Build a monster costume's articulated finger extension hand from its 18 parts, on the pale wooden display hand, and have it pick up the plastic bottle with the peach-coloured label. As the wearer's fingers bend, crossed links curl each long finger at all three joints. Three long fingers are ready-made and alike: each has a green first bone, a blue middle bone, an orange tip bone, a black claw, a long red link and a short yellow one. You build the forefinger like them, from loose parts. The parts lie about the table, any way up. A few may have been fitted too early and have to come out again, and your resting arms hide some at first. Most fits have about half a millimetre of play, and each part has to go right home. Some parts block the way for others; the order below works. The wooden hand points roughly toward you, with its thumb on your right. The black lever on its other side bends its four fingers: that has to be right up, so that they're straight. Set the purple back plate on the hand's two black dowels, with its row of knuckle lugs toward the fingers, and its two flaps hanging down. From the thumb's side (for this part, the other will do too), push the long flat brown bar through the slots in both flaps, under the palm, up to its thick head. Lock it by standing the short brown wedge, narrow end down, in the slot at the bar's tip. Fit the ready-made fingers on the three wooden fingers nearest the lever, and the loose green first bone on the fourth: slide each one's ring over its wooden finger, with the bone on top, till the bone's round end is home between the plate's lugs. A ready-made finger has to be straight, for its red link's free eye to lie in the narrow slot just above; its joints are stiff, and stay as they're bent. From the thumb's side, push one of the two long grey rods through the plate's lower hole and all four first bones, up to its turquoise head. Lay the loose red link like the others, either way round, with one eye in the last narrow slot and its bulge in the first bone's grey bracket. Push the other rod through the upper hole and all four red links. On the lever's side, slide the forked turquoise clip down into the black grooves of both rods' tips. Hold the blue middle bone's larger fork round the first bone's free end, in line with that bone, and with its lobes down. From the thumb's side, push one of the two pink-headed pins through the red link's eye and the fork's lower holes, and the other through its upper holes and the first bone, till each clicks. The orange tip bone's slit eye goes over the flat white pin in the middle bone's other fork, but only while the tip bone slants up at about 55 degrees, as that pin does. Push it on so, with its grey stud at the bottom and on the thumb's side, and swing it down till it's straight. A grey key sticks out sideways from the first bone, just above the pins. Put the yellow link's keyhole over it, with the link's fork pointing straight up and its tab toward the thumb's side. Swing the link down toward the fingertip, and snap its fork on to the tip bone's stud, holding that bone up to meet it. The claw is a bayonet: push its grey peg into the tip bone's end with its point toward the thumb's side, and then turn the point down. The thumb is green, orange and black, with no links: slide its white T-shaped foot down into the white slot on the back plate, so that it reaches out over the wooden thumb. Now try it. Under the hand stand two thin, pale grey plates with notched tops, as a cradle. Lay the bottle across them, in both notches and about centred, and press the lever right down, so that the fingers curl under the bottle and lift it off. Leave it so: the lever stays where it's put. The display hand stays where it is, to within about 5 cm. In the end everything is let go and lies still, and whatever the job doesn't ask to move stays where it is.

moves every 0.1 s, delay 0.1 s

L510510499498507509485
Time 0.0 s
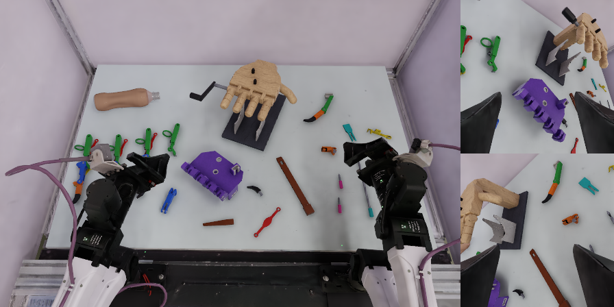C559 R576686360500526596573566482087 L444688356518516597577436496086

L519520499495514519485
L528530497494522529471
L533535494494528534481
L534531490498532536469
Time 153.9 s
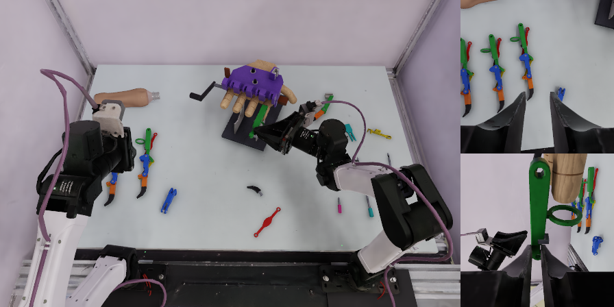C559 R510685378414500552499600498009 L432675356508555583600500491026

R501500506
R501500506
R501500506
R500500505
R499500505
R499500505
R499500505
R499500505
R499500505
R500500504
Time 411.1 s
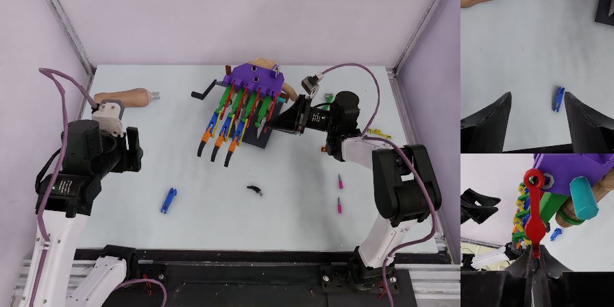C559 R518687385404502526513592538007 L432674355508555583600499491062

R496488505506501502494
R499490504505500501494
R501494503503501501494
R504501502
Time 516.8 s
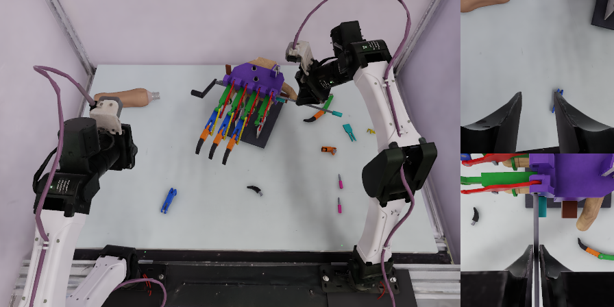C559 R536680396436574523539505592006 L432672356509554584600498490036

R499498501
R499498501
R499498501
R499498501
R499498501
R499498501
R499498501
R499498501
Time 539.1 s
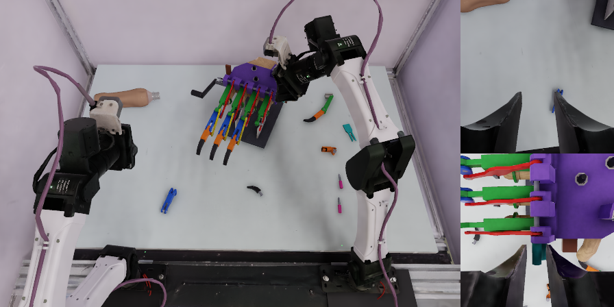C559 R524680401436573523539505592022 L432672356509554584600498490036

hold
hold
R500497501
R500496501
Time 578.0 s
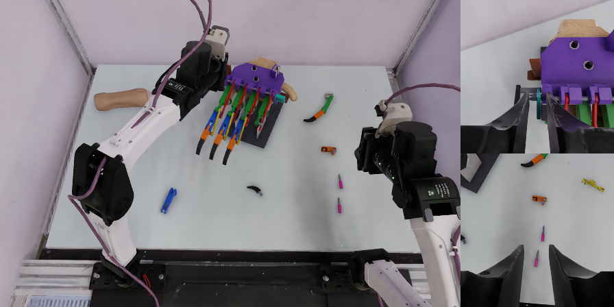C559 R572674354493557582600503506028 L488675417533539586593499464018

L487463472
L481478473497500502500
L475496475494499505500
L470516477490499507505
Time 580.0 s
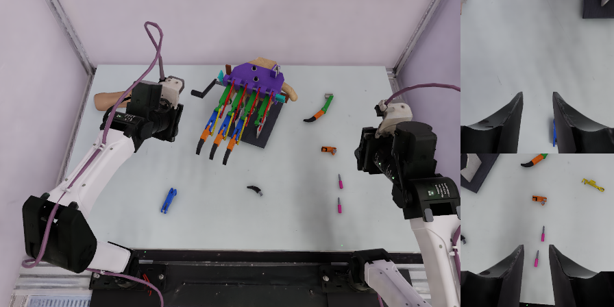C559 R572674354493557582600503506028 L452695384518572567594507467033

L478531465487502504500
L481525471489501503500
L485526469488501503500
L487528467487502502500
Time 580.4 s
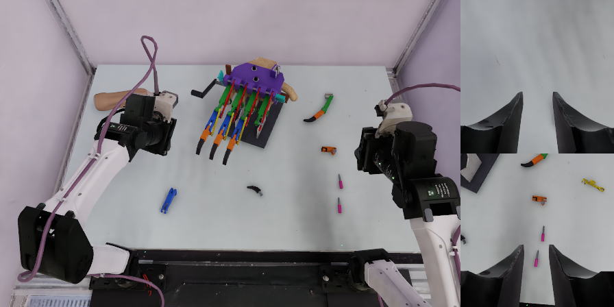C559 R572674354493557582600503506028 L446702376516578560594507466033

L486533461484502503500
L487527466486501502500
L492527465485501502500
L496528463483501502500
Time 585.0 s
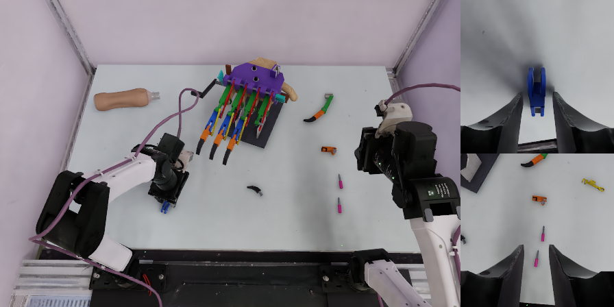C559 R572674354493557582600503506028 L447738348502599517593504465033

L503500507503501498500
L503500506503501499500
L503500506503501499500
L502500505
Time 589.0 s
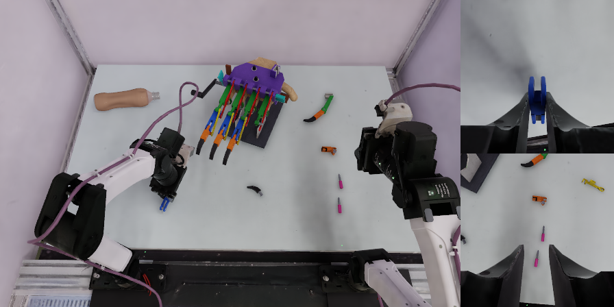C559 R572674354493557582600503506028 L448733350503598518593504464015

L499487499
L500487501
L500487503
L501487504503499499490
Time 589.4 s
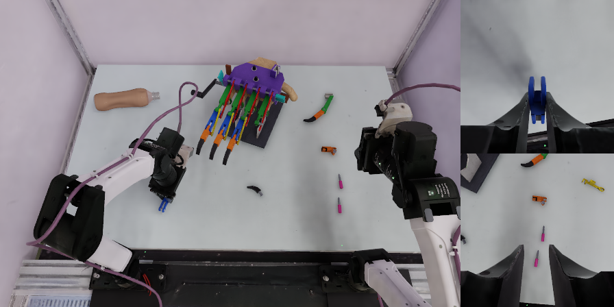C559 R572674354493557582600503506028 L447732348502599517593504464015

L501491503
L500496501
hold
hold
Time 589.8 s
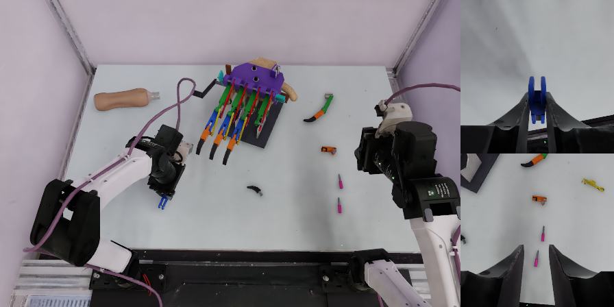C559 R572674354493557582600503506028 L448729349503598520593504464015

hold
hold
R487501502498498500500 L502503495494490494490
R474502504496496500500 L504505489488481488490
R453503504495494500500 L508504483482472483490
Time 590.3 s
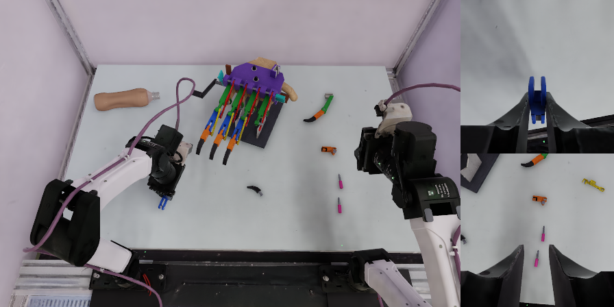C559 R571674354492557582600503508028 L448729349504598519594503467015

R441501503495494500500 L511504480477466479490
R437500497496496499500 L516501479474463477490
R439498493498499499500 L519497481473461475490
R442495486501500499500 L520491484472461475490
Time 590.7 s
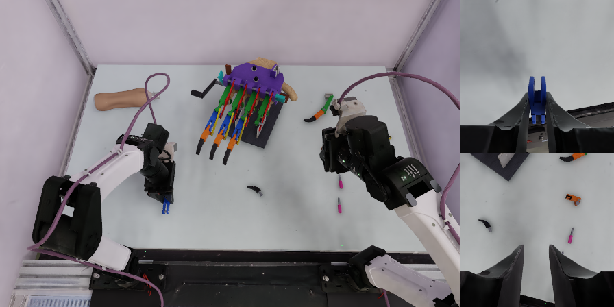C559 R548677354480564574597502525028 L448730345516599505599484500015

R444491482504501499500 L522487487471460474490
R446492477506501500500 L522482491470460474490
R447493474507500500500 L522479493470460474490
R448496472507498501500 L520475498469461473490
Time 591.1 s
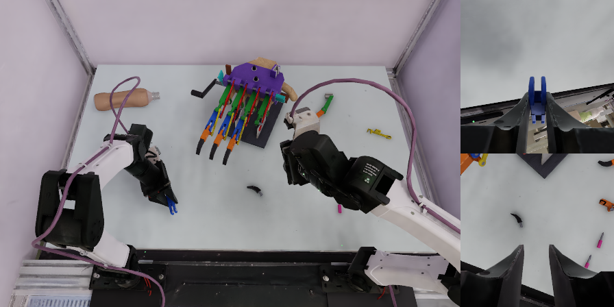C559 R526677347472564572593500535028 L452727343537593493585470543015

R447497472508497502500 L518472502469461473490
R446502474507494503500 L515472505470464474490
R442505475506491504500 L513472507472466475490
R438510480505486506500 L511473507475471477490
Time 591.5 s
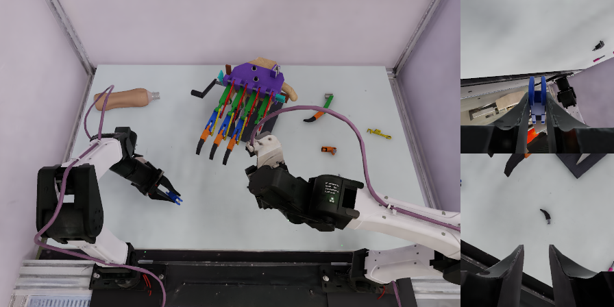C559 R508681335465563570588497547028 L454722345558581489556470577016

R435516482504482506500 L509475508478475479490
R432523492504476507500 L508482504483483484490
R431534497504469505500 L507487501488490487490
R434536509509462506500 L507491499492495490490
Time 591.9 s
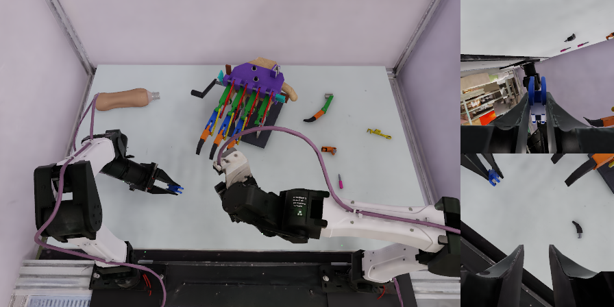C559 R489687330450559563579500562028 L455717348570571491534478591016

R437531519513458509500 L505493499494496492490
R447517524518459512500 L504494499494497493490
R453504521522459515500 L504494498495497493490
R462493513524463515500 L503495498496498494490
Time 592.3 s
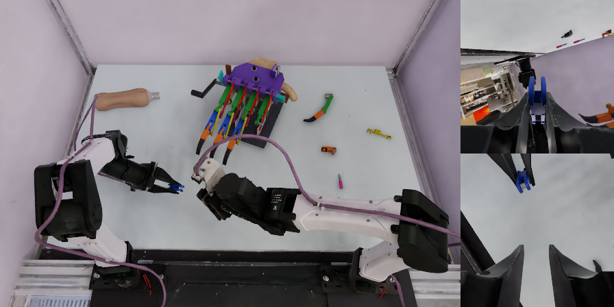C559 R476702337431555547555497584028 L456716348572568491531480593016

R470489509524468515500 L502496499497499496490
R478486503518478511500 L501498499
R484487499512485508500
R489489497508491505500
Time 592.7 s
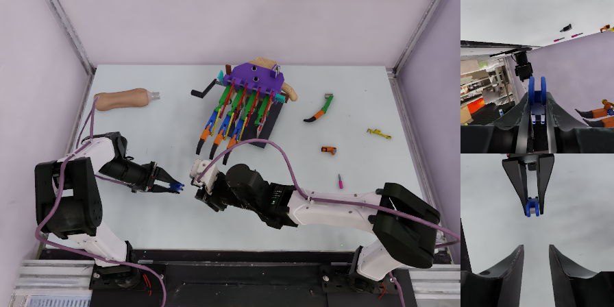C559 R469702341416541535532487594028 L457715347576565490528482594016

R493493497505494504500
R496497499503497502500
R498500499502498502500
R499502499
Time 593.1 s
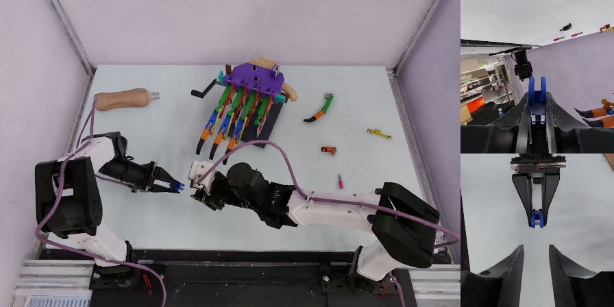C559 R467699340412536532528483595028 L457715348576564489528482594016

R500504500
R501504500
hold
hold
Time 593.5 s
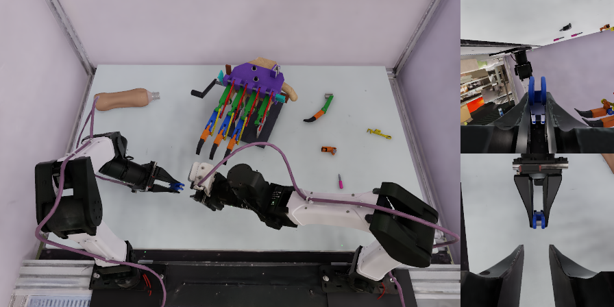C559 R467700340412535531527483595028 L457715348576564489528482594016

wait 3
R493502504
R486503507
R485503508
R482498509
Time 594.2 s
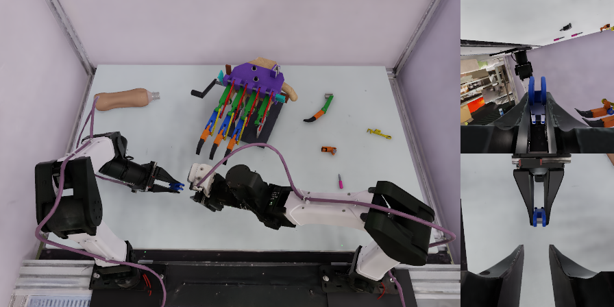C559 R466704340413537531527483595028 L457715348576564490529482594016

R480487509501500503500
R479483509502500504500
R482484507502500504500
R485488506501500503500
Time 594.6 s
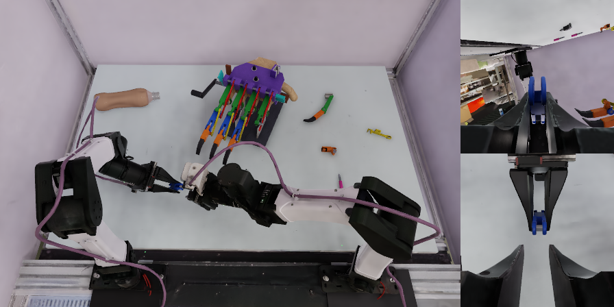C559 R463706342413538531527483595028 L457715348576564490529482594016

R485489505501500503500
R483488506501500503500
R483488505502500504500
R484487505502500504500
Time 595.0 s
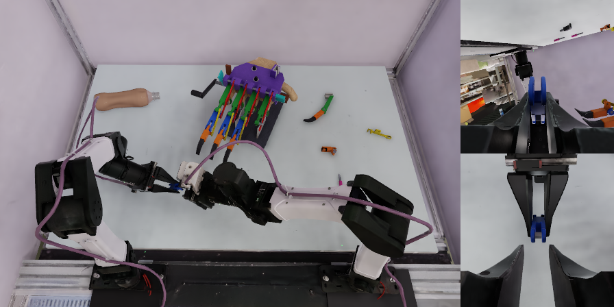C559 R461707343413539531526483595028 L457715347576565489529482594016

R487487503502500504500
R489485503502500504500
R490483502502500504500
R490483502502500504500
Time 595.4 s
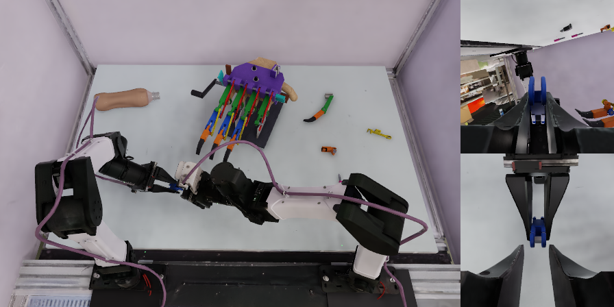C559 R459708344413539531527483595028 L456715347575565489529482594016

R491484502501500503500
R491484502501500503500
R492486502501500503500
R497495500
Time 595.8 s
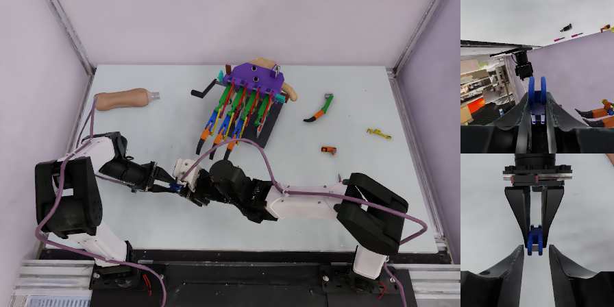C559 R457704345412536532527483595028 L456715347575565489529482594016

R500502499
R501503499
R501503499
R501503499
R501503499
R501503499
R501503499
R501503499
R501503499
R501503500
R501503499
R501502500
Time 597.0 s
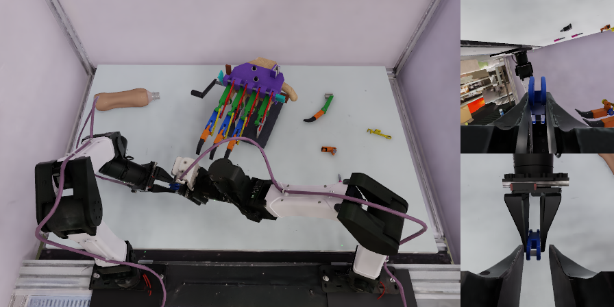C559 R457703345412535532527483595028 L456715347575565489529482594016

hold
R501501500500500500472
R500501500500500500472
R501501500500500500482
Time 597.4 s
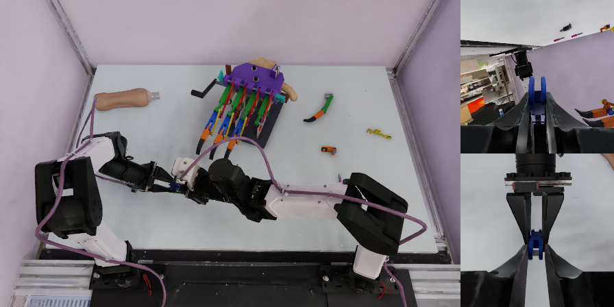C559 R457703344412535531526483595017 L457715348576565490529482594016

R501501501500501500485
R501501501500501500485
R501501501501501500485
hold
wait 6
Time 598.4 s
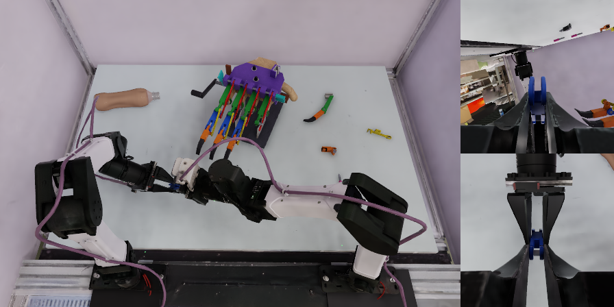C559 R457703344412535531526483595016 L456715348576565490529482594016

hold
hold
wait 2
L500500499500500500514
L501500500500500500513
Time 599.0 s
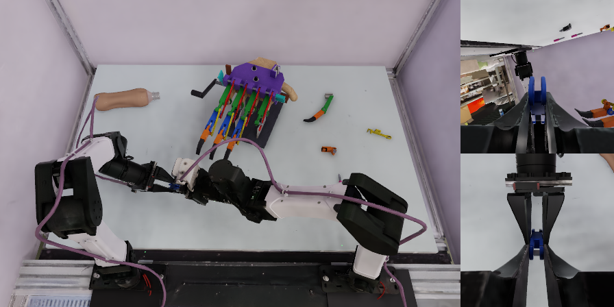C559 R457703344411535531527483595016 L456715348575565490529482594016

L501500500500500500513
R499499498 L501500500
R498498497
R498498496499497500490
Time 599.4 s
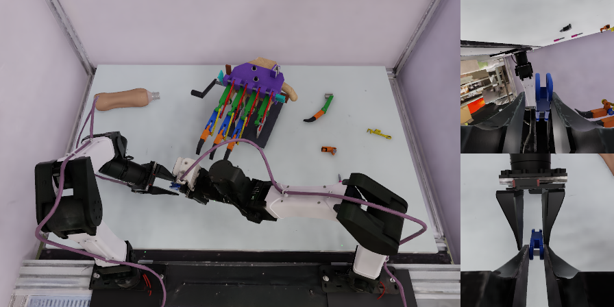C559 R458704345413535534529482594016 L456715348575565490529482594028

R498498496499497500490
R498498497
R497498497
R497497498
R497496499
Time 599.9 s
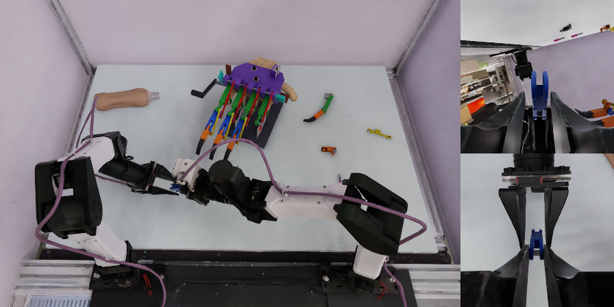C559 R458705345412536532528483595016 L456715348575565490529482594028

R498496500
R498495501
R498495501
R498495501
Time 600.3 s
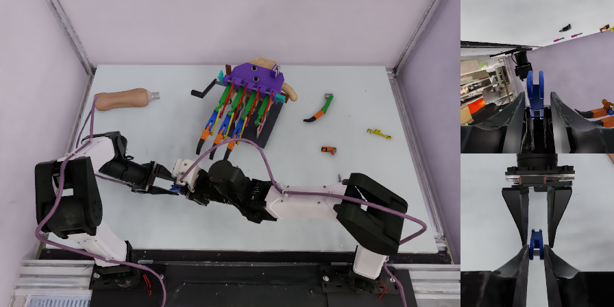C559 R457705344412536531527483595016 L456715348575565490529481594028

R498495501
R499496501
R499498501
hold
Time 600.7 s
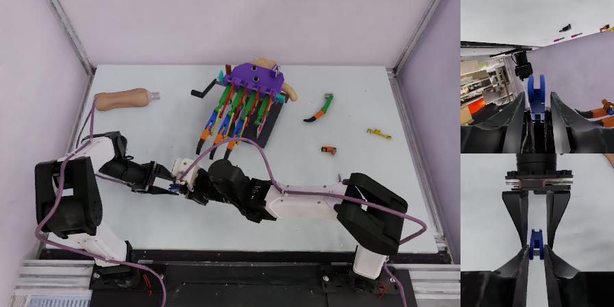C559 R457704344412536531527483595016 L456715348575565490529481594028

hold
L491493500
L483486501
L475479500
L470475501
L468477499503502501500
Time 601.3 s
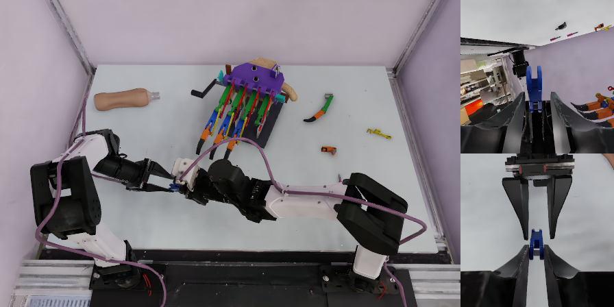C559 R457704344412536531527483595016 L452711350576565493526480594028

L468479499506502501500
L465481503511501503500
L463481508516500504500
L471485508515501504500
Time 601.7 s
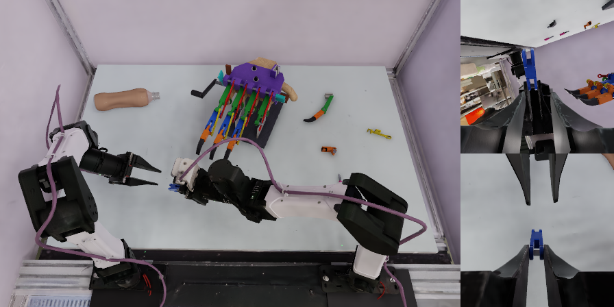C559 R457704344412536531527483595016 L442705352575567501524472593028

R491497505505499502490 L472485507516501505500
R481494509510497503490 L473484506516501506500
R471491514516496505490 L472483506516500507500
R468488516518496506490 L475483505515500507500
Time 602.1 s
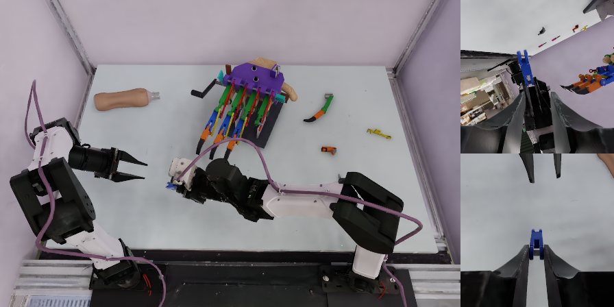C559 R454704346411534532526479594016 L433702356572568513522460589028

R473487513517496506490 L482486502511501506500
R476485510517497506490 L489490500507502504500
R480484508515497506490 L494493499504502503500
R481486506514498506490 L496494498503502502500
